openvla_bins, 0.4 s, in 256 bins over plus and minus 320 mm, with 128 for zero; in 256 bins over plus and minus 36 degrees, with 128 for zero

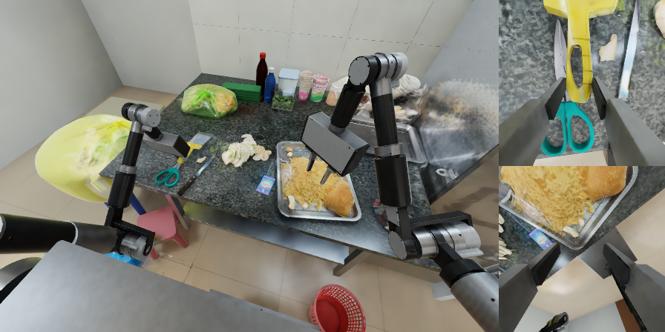R 195 23 585, -4 68 73, 51 64 -56, 50. L -280 -34 830, 18 40 90, 93 23 -29, 29. Base. Head 16 50. Camera 658, 0 -66 -75

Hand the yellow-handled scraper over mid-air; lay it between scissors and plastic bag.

128 128 128 128 128 128 156 84 140 131 124 100 115 0 128 128 128 128 128
